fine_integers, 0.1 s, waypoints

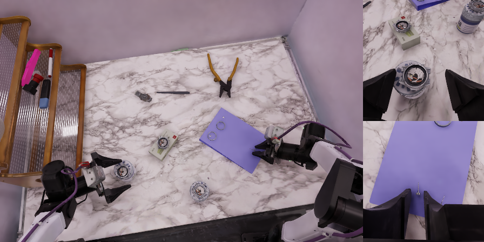R 308 -300 27, 37 80 -47, 91 -41 1, 21. L 237 172 90, 36 -91 -21, -93 -37 2, 84. Camera 74 -24 891, 39 -1 -92, -6 -100 -1
30803,-30003,2687,-19312,-12562,-11728,2069,23739,17235,8996,16700,-11096,13320,8447

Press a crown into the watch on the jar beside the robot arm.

30734,-29996,2718,-19273,-12633,-11722,1998,24026,17271,9046,16725,-11163,13454,8504
